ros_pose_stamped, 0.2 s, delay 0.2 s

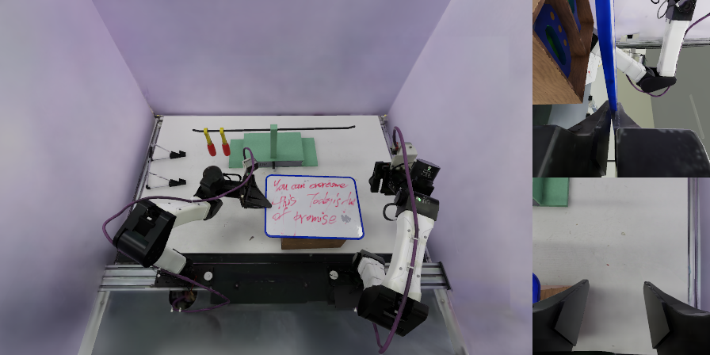R 259 -368 228, 81 2 -58, 2 -100 0, 60. L 175 6 226, -16 -99 1, -4 2 100, 6. Camera -165 7 950, 52 1 -86, 0 -100 -1
right_pose: {position: {x: 0.2591, y: -0.3681, z: 0.2281}, orientation: {x: -0.889, y: -0.007, z: -0.457, w: 0.006}}
right_gripper: {position: 0.0602}
left_pose: {position: {x: 0.1754, y: 0.0064, z: 0.2260}, orientation: {x: 0.700, y: -0.072, z: -0.041, w: 0.709}}
left_gripper: {position: 0.0056}

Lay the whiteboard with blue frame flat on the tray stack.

right_pose: {position: {x: 0.2593, y: -0.3681, z: 0.2282}, orientation: {x: -0.889, y: -0.007, z: -0.458, w: 0.005}}
left_pose: {position: {x: 0.1776, y: -0.0001, z: 0.2017}, orientation: {x: 0.705, y: -0.049, z: -0.053, w: 0.705}}
left_gripper: {position: 0.0000}
